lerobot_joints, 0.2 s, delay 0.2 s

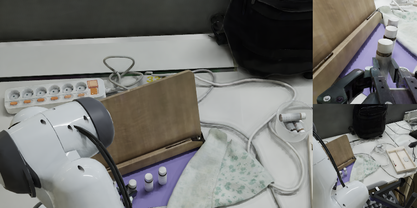R joints 20 36 13 -150 -101 101 4, 383 -8 43, 62 -72 -33, -76 -65 1, 22. Camera -204 -44 1365, 55 -3 -83, -6 -100 0
{"j1.pos": 19.8, "j2.pos": 36.3, "j3.pos": 12.8, "j4.pos": -150.0, "j5.pos": -101.3, "j6.pos": 100.8, "j7.pos": 3.6, "grip.pos": 25}

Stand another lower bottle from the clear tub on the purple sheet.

{"j1.pos": 20.6, "j2.pos": 37.9, "j3.pos": 11.7, "j4.pos": -148.7, "j5.pos": -102.0, "j6.pos": 100.1, "j7.pos": 4.4, "grip.pos": 0}
